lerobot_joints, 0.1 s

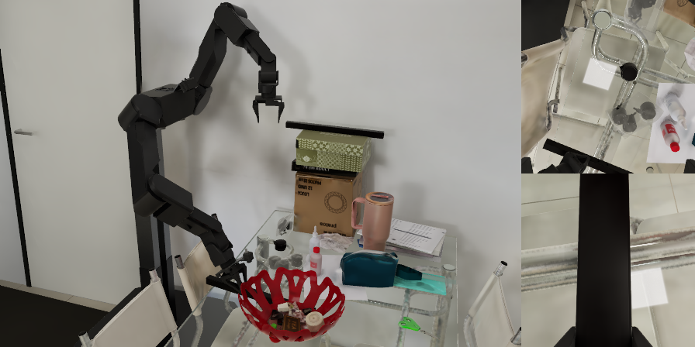R joints -47 46 98 -84 -106 -43 -5, 436 -336 22, 58 -12 -81, -17 -99 3, 25. L joints -28 -174 18 103 -50 36 42, 373 111 492, 0 -1 -100, 95 31 0, 74. Camera 975 -1678 961, -31 89 -34, 94 33 0
{"right_j1.pos": -47.1, "right_j2.pos": 46.4, "right_j3.pos": 98.0, "right_j4.pos": -83.8, "right_j5.pos": -105.7, "right_j6.pos": -43.4, "right_j7.pos": -4.7, "right_grip.pos": 25, "left_j1.pos": -28.5, "left_j2.pos": -173.9, "left_j3.pos": 18.4, "left_j4.pos": 102.6, "left_j5.pos": -50.4, "left_j6.pos": 35.9, "left_j7.pos": 41.6, "left_grip.pos": 74}

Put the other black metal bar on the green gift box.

{"right_j1.pos": -51.1, "right_j2.pos": 47.5, "right_j3.pos": 101.1, "right_j4.pos": -97.4, "right_j5.pos": -102.8, "right_j6.pos": -49.6, "right_j7.pos": -2.6, "right_grip.pos": 0, "left_j1.pos": -28.5, "left_j2.pos": -173.9, "left_j3.pos": 18.4, "left_j4.pos": 102.6, "left_j5.pos": -50.4, "left_j6.pos": 35.9, "left_j7.pos": 41.6, "left_grip.pos": 75}
